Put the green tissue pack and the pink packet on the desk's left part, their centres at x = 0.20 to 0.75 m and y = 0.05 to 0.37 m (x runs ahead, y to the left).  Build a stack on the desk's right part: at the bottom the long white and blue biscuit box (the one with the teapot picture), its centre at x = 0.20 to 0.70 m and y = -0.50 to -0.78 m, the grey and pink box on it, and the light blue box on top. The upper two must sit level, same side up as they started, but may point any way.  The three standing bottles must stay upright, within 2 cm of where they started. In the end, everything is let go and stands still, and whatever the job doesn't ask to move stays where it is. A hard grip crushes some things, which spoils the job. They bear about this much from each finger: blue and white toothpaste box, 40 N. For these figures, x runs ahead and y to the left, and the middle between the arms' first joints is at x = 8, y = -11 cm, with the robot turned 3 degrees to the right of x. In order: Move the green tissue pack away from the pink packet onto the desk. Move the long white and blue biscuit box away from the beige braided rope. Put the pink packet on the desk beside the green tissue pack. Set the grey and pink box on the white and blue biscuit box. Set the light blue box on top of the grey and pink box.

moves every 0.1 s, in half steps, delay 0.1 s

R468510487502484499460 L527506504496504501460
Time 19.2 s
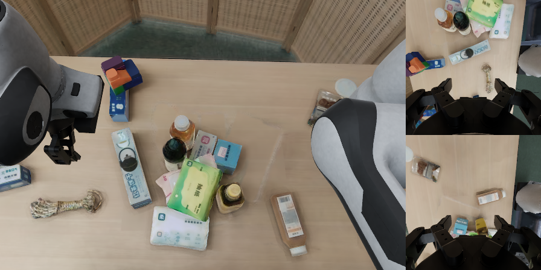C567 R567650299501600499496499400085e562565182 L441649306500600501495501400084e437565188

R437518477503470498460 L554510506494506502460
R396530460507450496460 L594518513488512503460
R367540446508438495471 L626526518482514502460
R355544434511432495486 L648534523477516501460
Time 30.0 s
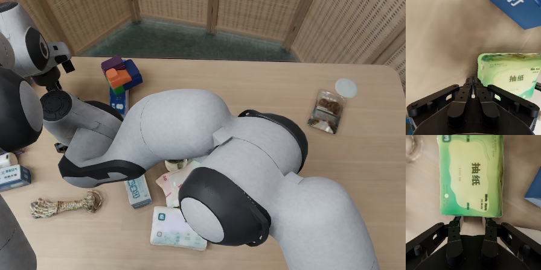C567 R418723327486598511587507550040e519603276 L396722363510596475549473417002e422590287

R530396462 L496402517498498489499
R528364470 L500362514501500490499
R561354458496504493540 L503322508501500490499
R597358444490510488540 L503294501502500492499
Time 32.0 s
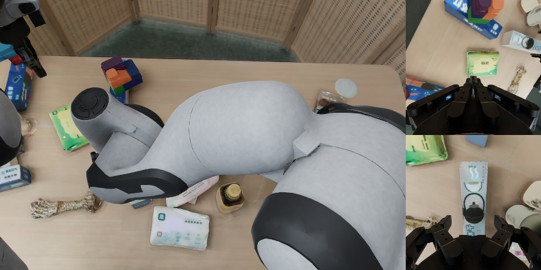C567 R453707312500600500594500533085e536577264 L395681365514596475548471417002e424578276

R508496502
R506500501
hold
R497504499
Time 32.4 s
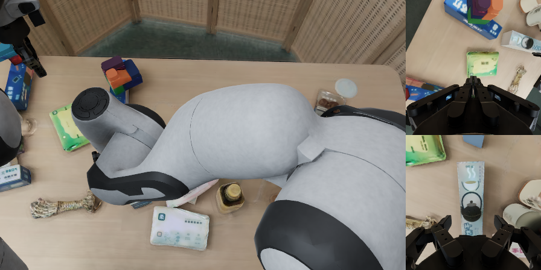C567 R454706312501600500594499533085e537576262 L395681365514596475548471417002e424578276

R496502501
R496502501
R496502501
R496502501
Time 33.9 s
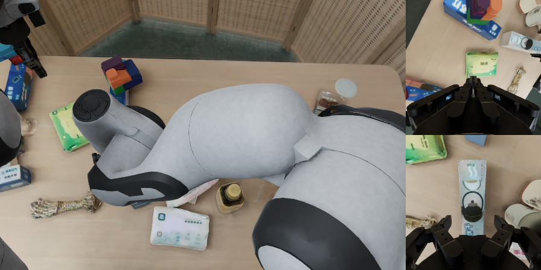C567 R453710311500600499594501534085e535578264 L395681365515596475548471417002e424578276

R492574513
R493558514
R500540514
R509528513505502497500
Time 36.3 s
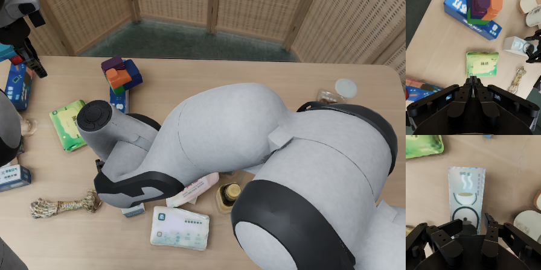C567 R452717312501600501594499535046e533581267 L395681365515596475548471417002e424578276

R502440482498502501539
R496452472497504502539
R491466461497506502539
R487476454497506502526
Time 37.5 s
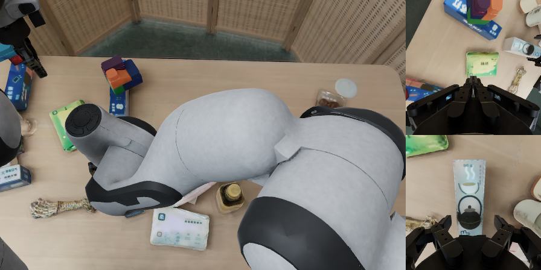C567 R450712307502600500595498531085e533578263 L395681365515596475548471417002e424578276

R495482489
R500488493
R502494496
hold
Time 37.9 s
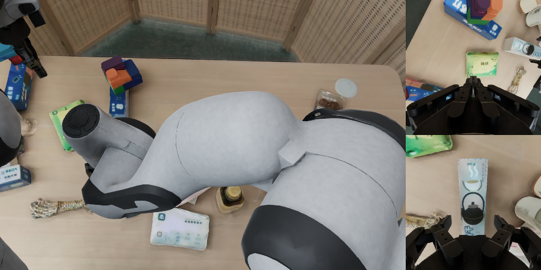C567 R450710305501600501595499530085e533577262 L395681365515596475548471417002e424578276

R501504502
R499506503
R499504506
R499504506
R499504506
R499504506
R498504504
R498504504
R497504502
R497504502
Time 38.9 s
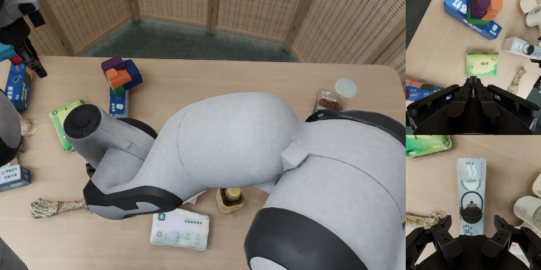C567 R450710305501600501595499530085e534577262 L395681365515596475548471417002e424578276

R496504501
R496504501
R496504501
R496504501
R497504502
R497502502
hold
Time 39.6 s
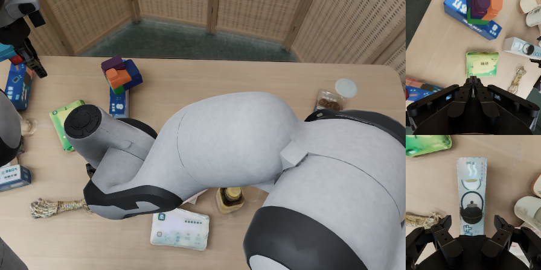C567 R450710305500600500595500531085e534577262 L395681365515596475548471417002e424578276

hold
hold
hold
hold
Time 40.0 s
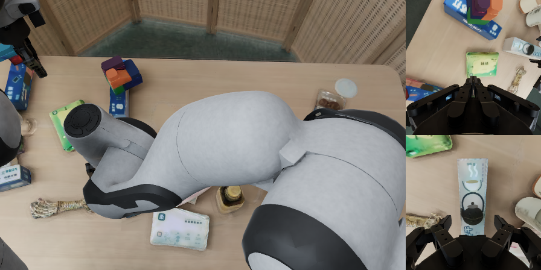C567 R450710305500600500595500531085e533578263 L395681365515596475548471417002e424578276

R497506499
R496512501
R494520502
R491528504
R491534504
R491538504
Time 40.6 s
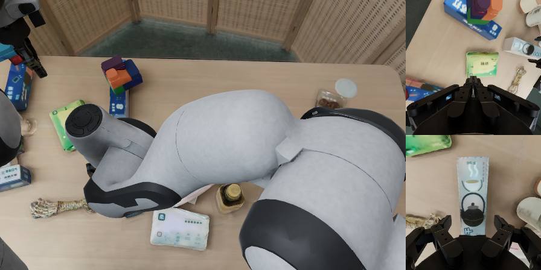C567 R449713305500600499595500530085e533579264 L395681365515596475548471417002e424578276

R493540504
R494538506
R498530504
R499522503
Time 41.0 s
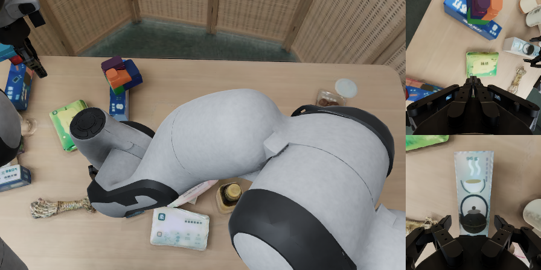C567 R449719305500600497595501530085e531582266 L395681365515596475548471417002e424578276

R499510503506500498461
R499502503506500498461
R498496504506500498462
R498494504506500498477
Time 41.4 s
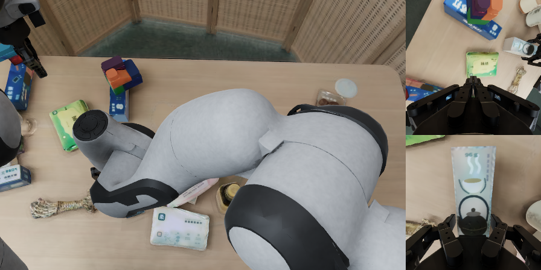C567 R449720305500600497595501531054e530583267 L395681365515596475548471417002e424578276

R498494504506500498492
R501496502506500498500
R501496502506500498500
R501496502506500498500
R501496502506500498500
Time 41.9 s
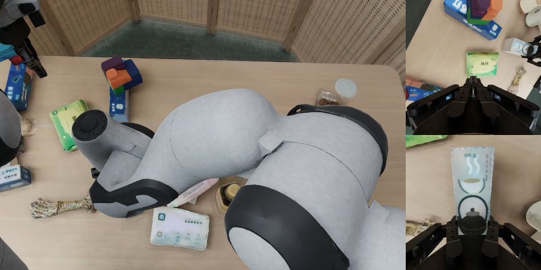C567 R449720305500600498595501531046e530583267 L395681365515596475548471417002e424578276

R501496502
R501496502
R501496502
R503496501
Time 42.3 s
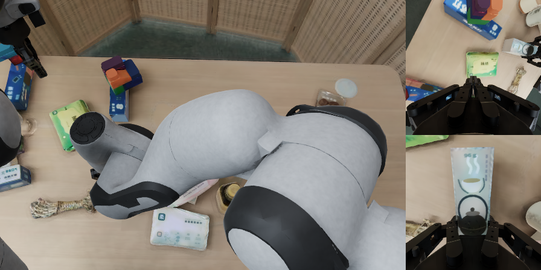C567 R449720305500600499595500531047e530583267 L395681365515596475548471417002e424578276

R503496501
R503496501
R504494499
R504494499
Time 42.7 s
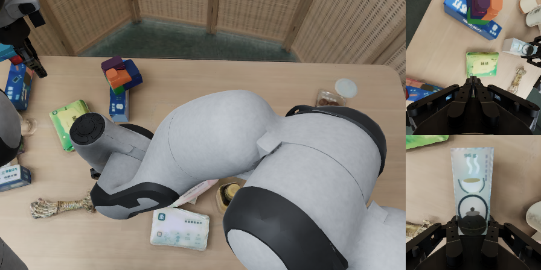C567 R449720306500600500595500531047e530583267 L395681365515596475548471417002e424578276

R503496498
R503496498
R502496496
R502496496
R502498496
R502498496
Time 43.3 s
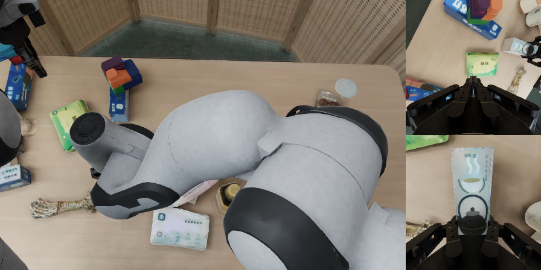C567 R449719306500600500595500531047e530582266 L395681365515596475548471417002e424578276

hold
hold
hold
hold
R504492495 L512502485497492495540
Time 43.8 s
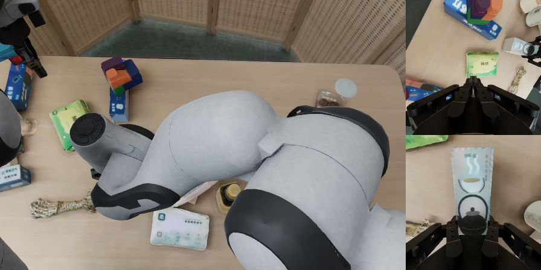C567 R449719305500600501595500531047e530582266 L395682365515596475548471417002e424578276

R509482492 L524504468493486490540
R514462489 L537506450490480485540
R517444486 L546506435486474483540
R515408486 L551500424485472481539
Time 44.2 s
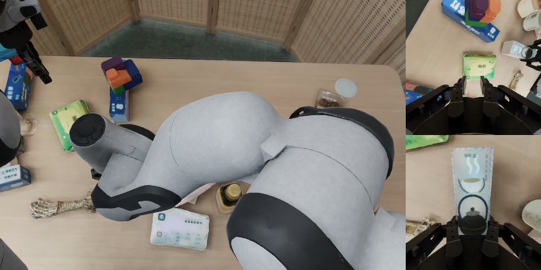C567 R450716305500600502595499531047e532579263 L399684362521594473552466422042e424577275

R514380489 L553496420484472479526
R512344492 L552494419486470478514
R511320495 L552494419486470478500
R524310496497500499500 L550496420487470480500
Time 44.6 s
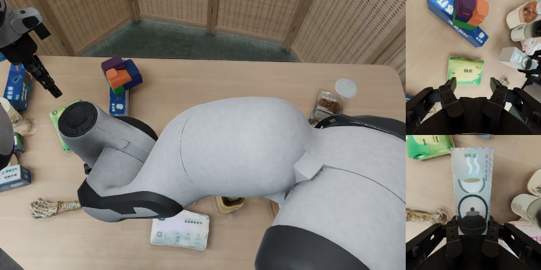C567 R450697304500600501596500529047e537571254 L406685352533590471558456431068e424574271

R534308497 L552496419484470479500
R582346502497508499500 L553496420484470479500
R624386508496514501500 L554494422484472479500
R666440509496520501500 L553494423484472479500
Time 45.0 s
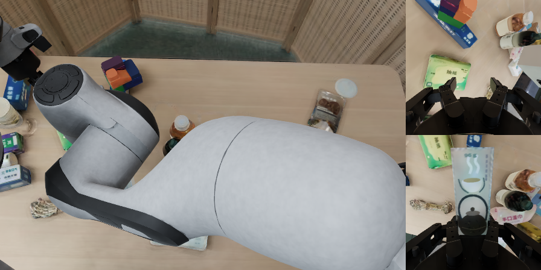C567 R460670305500600501597500524046e546561235 L414687341547583471562445444068e425571266

R692478509497524499500 L554494425486472478500
R702500507497526499500 L554494425487470480500
R701504505498526501500 L553492423485470481500
R694500505499526503500 L553492423485470481500
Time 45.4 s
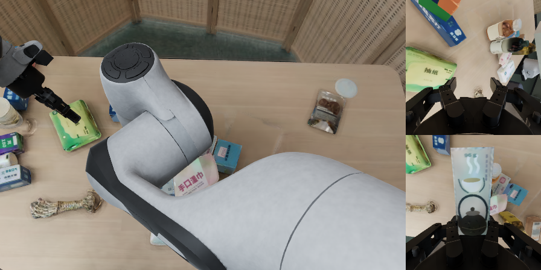C567 R490669307502600499600498509046e552558219 L422688331558576472563436456068e425568262

R688496507502526503500 L552492426485470481500
R682494508502526503500 L552494426487470480500
R679492508502526503500 L551494428487470480500
R677494509502526506500 L551496428487472480500
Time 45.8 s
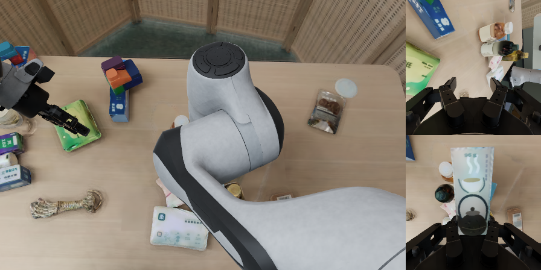C567 R515669309503600500600497495046e556558209 L428689323568569475562428467068e425566258

R677496509502526506500 L550496430487472480500
R680504509501526504500 L552498433486472483500
R680512512502526503500 L554500436486472483500
R679530515501524502500 L558504443489474486500
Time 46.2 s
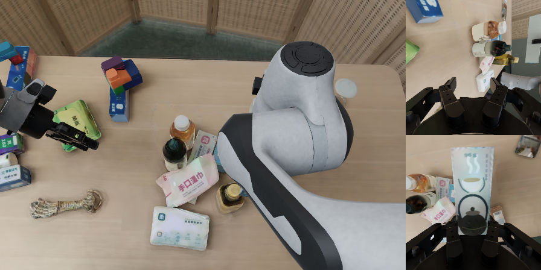C567 R546670310500600499597500477046e558558203 L437691312578560481557420481068e425564254

R678546518502522499500 L559508447490476488500
R676564517502522499500 L562514455492480491500
R671578520499520498500 L565518460495484492500
R668592524497520499500 L569522467496488493500
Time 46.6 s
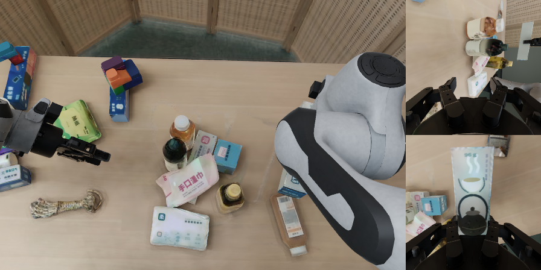C567 R572677310500600502593500463046e560558207 L445694306583554486553416490068e426563252

R671600528496520501500 L574528474498492497500
R673604531496520501500 L575532480
R675606532496520501500 L576534484
R676608536494520499500 L576536489
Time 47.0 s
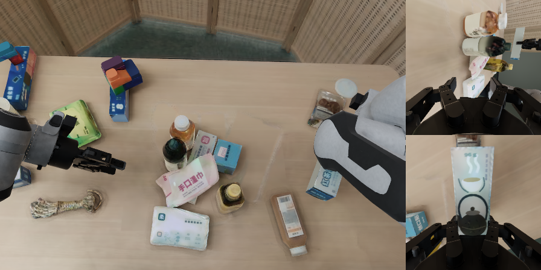C567 R593688311500600502588501452046e564557218 L454698303584553488553415493068e428563253

R677610538494520499500 L574540490
R640624536494514499500 L573544491
R604636532494506499500 L572548489
R559628528 L566548491
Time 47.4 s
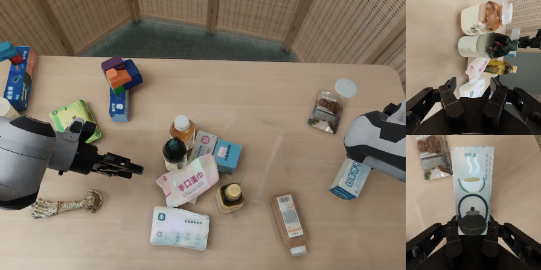C567 R615704312501600502582500443046e574561238 L465703301583554489553416493068e431564255

R529614526 L558546491
R514586525 L542534494
R511562524 L525522498
R508546523 L513512501
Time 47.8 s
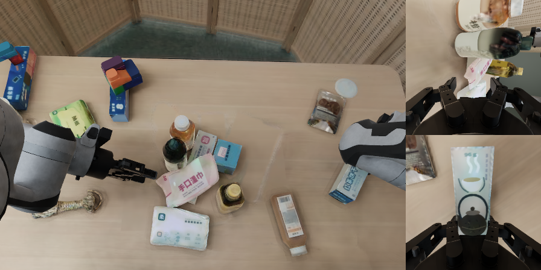C567 R617715313502600500582498443046e578565248 L470707300583554488553416493068e432565258

R508538523 L508508505
R509532521 L509506506
R509528521 L509506506
R509524521 L508506505
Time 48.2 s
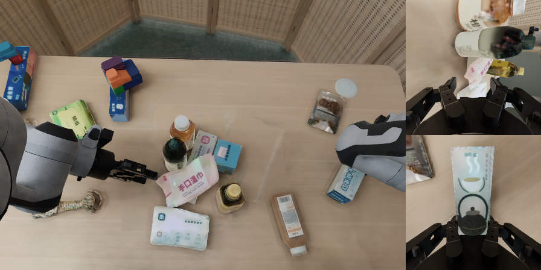C567 R617717313502600500582498443046e579566251 L470708300583554488553416492068e432566259

R509522521 L507506503
R508522519 L502504503
R509522518 L501504504
R510522515 L499502506
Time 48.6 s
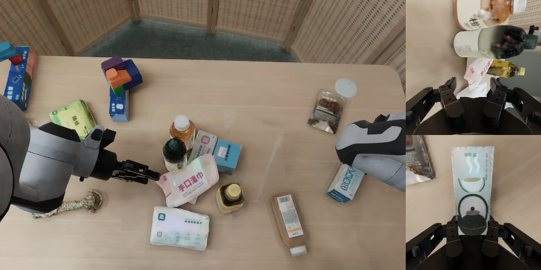C567 R617717314501600500582499443046e580567252 L471708299583554487553416492068e432566260

R508518509 L499500506
R505512504 L498498504
R501504502
hold
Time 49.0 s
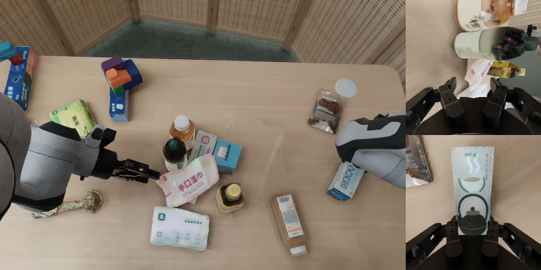C567 R618720316501600500583499444046e582568255 L471709300583554488553416492068e432566260

hold
hold
hold
hold
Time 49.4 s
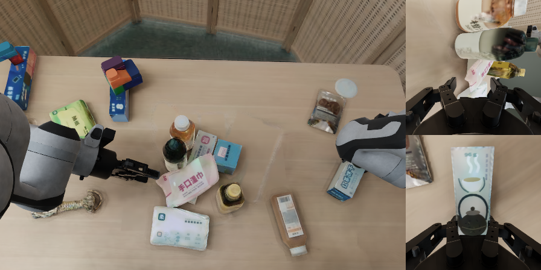C567 R618720316501600500583500444046e582568255 L471709300584554488553416492068e432566260

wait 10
R501496497500502500533 L511504498
R501496497500502500533 L521512499
R499490496500502500532 L531520496
R498486494500500500520 L540528495
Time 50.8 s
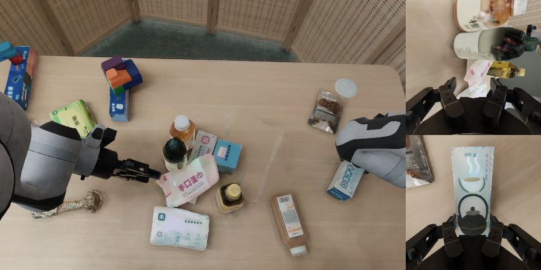C567 R618720316501600500583500444075e581568254 L474709300584553488552415492068e432567261

R494466487500500500507 L542536494
R490446480 L538540492
R490422478 L529536493
R489402476 L521530496
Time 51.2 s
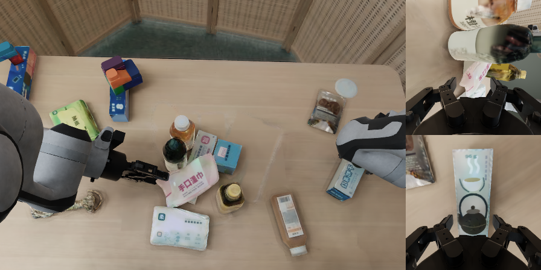C567 R617717316500600501583500444079e580566251 L478711299585552488551414493068e433568263

R484380475 L512522500501500504460
R477364472 L505516504502500503460
R462362470 L503514505502500503460
R449366469 L503512505502500503460
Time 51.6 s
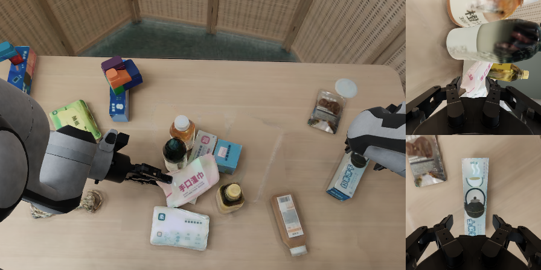C567 R615700315499600501583502444079e574561238 L479712299585552487551414493034e434568264

R446390468 L503512505502500503466
R450414471 L502510503501500504476
R466448474495502496500 L498514504500498507478
R483474478495502496500 L494518506498498508479
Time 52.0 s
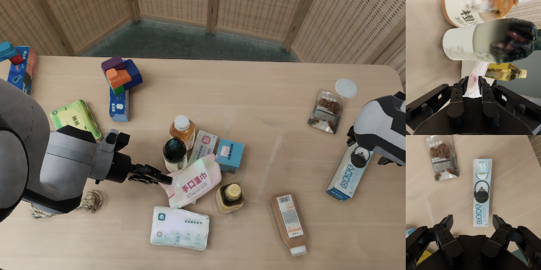C567 R607686313498600502583503444079e567557225 L481711299586550487549413491021e434568264

R497492481494502494500 L493518504498498508479
R504500483494502494500 L493520504498498511490
R505500485494502494500 L493520504498498511490
R504498488495502496500 L492520505498498511490
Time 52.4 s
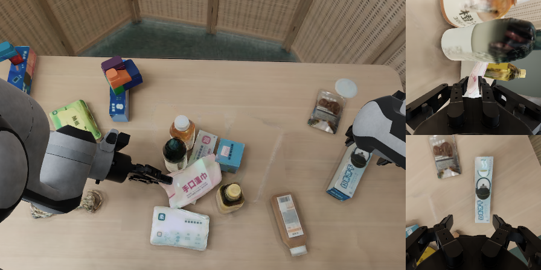C567 R607685312499600501583502444079e566557222 L481711299586549487548413491020e434568264

R503496491 L492520505498498511490
R502496492 L492522505498498511490
R501494494 L492522505498498511490
R501494497 L492522505498498511490
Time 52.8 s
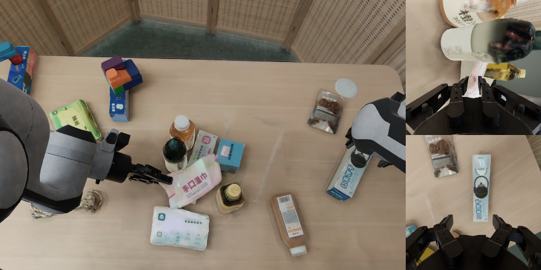C567 R607685311500600500583500443079e566557221 L481711299586549487548413491020e434568264

R502494499 L492522505498498511490
L492522505498498511490
L492522505498498511490
L492522505498498511490
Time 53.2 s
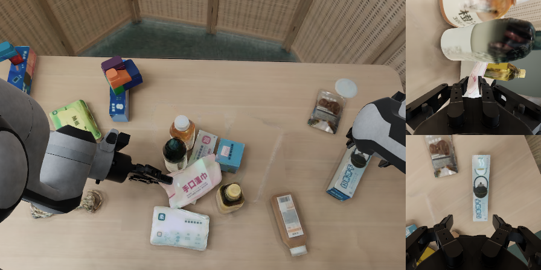C567 R607684311500600500582500443079e566557221 L481710299586549487548413491020e434568264

L492522505498498511490
L492522505498498511490
L492508498498498511490
L493494490498498511490
L498474482498498511490
L501458476498498511490
L504440473498498511490
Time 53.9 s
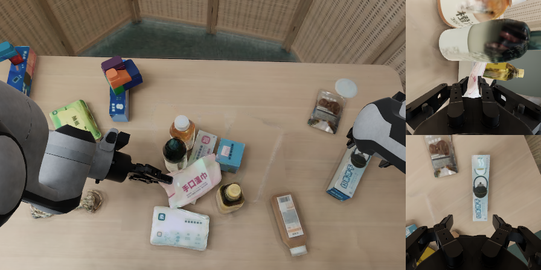C567 R607684311500600500582500443079e566557221 L481708298586550488549413491019e434566261

L507424474497498509490
L501404476498500508490
L496388476499502506490
L484372472
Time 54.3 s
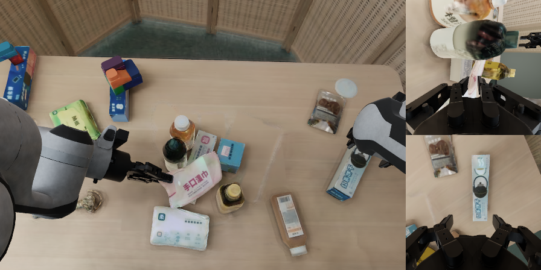C567 R607684311500600500582500443079e566557221 L482699298585552489551414492018e437561248

L473362470
L462346475499500503490
L455334482
L425346499498492501490
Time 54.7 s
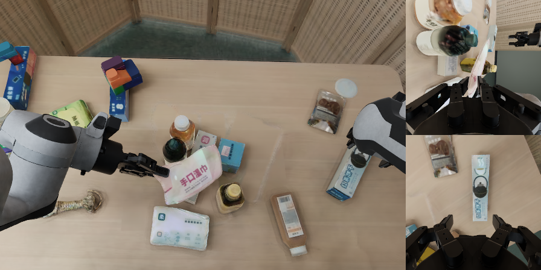C567 R607684311500600500582500443079e566557221 L479679297585551488551414492018e439557228

L398364512498490501490
L365408528498486497490
L344444542497486495490
L334480548493486493490
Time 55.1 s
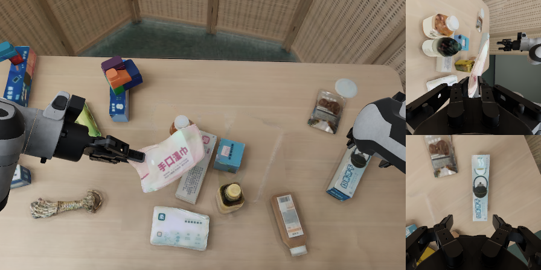C567 R607684311500600500582500443079e566557221 L460660302586551497551414494018e438557216

L331502555492488491490
L338542555492492491490
L347574554492494491490
L383618540492500491490
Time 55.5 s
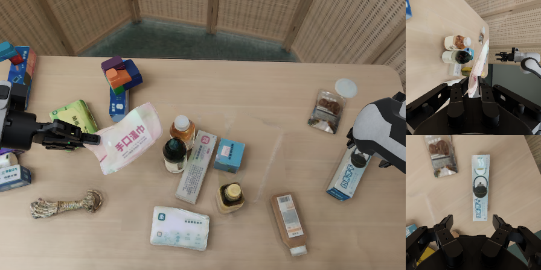C567 R607684311500600500582500443079e566557221 L440662310587548506549413498018e432558227

L416650526490504492490
L453672512491506494490
L476682506495506496490
L487666509
